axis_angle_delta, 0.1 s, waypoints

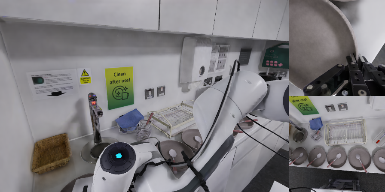R 464 557 27, 33 8 -94, -90 -27 -34, 8. Camera 142 627 555, 75 -58 -33, -61 -79 0

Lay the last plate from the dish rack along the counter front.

position: -0.5 1.0 -0.7; rotation: 0.21 -0.34 0.91 2.2; gripper: 0.0
